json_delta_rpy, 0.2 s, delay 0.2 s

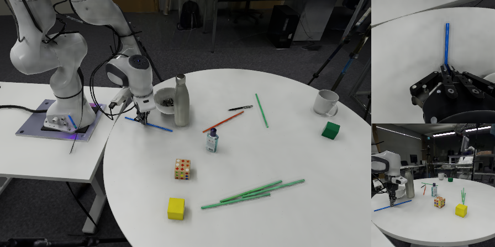R 301 4 15, -11 14 -98, 29 95 10, 7. Camera 554 -742 736, -6 72 -69, 100 8 0

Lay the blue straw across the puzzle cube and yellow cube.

{"arm": {"position": {"x": 12.4, "y": -29.3, "z": 32.7}, "rotation": {"roll": -0.6, "pitch": 0.3, "yaw": -5.3}, "grip": 0.00}}
